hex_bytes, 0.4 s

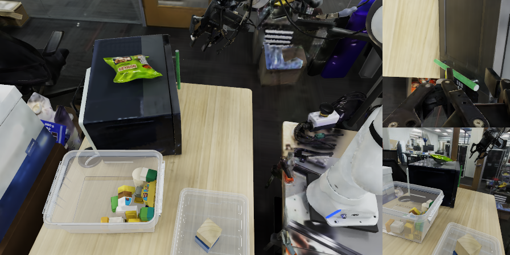R 25 549 785, -46 88 -7, -87 -47 -12, 45. Camera 849, 0 80 60, 100 0 0

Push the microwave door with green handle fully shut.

done
